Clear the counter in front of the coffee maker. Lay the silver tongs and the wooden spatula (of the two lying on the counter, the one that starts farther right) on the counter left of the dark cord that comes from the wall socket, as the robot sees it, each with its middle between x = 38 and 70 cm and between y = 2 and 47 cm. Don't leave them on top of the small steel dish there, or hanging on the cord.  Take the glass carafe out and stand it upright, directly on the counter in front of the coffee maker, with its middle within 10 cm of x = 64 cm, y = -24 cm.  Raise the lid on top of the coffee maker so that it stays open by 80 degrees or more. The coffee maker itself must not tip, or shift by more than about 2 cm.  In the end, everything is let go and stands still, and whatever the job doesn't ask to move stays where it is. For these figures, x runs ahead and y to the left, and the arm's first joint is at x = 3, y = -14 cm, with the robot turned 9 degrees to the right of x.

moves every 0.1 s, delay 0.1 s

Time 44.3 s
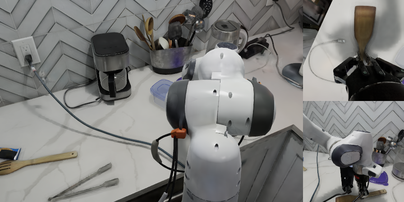C542 R563715462499600499414499552022e537600355

R440439467501518498490
R429455459501514498490
R423471454501511498490
R422487452501507498490
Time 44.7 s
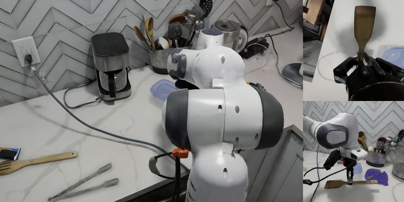C542 R543700454498600499424499565022e535596343

R423496452501505498490
R424499453501504497490
R425499455501504497490
R425498457502504497490
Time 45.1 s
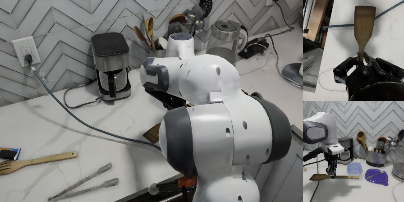C542 R517700441498600498428500569022e534593331

R426498459503504498490
R426498460503504498490
R425498461503504499490
R423498462503504500490
